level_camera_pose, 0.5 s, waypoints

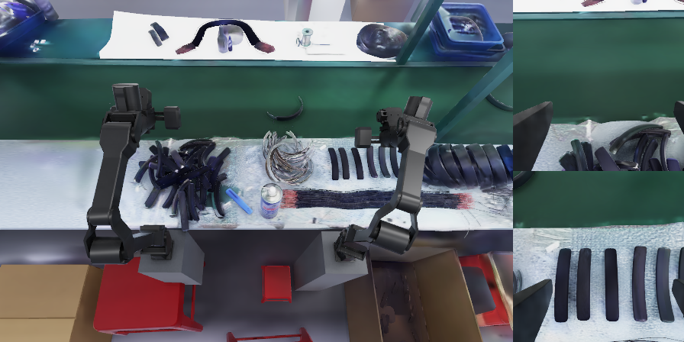R 397 750 505, -2 84 55, 100 1 2, 86. L -298 684 547, 0 63 78, 100 1 0, 86. Camera 963, 1 89 45, 100 -2 0
R599688376498584555600501502086 L425671387500563578600501500086

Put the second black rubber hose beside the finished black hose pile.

R581671379499568573600500500086
